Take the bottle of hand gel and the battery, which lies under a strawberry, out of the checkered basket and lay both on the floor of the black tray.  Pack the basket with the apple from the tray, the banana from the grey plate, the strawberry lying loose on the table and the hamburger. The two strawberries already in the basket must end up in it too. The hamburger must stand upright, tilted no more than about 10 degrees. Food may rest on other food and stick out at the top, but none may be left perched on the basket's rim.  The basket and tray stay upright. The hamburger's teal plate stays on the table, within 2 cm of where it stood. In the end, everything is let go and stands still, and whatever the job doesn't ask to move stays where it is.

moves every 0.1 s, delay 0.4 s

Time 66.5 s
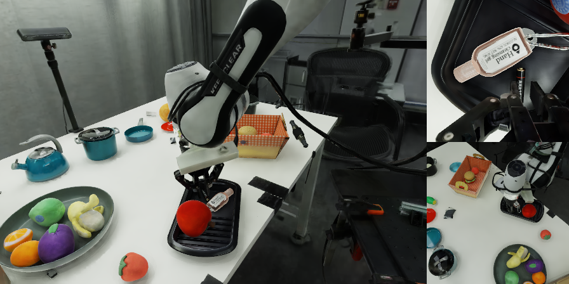C529 R496615384508600502406508467020e570472344

R502498500
R502498500
R502498500
R502499499
R502499499
R503500499
R503500499
R502500499
hold
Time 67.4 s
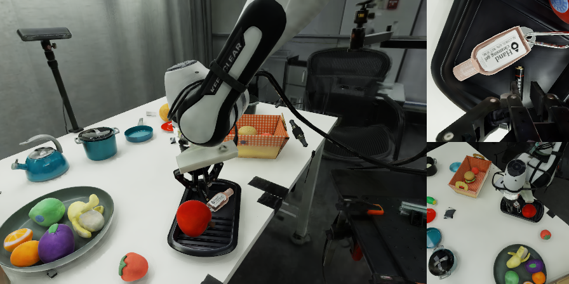C529 R496614384508600502406508467020e570472344

hold
hold
R500492496
R501485493
R502472487500496500500
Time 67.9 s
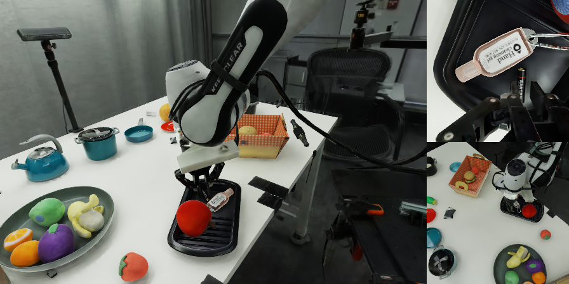C529 R497614384508600502406508467020e571471344

R504463483500493500500
R507450478499483500500
R509441476499474500500
R510442467499468501500
R510446459499465501500
R506462450499465501540
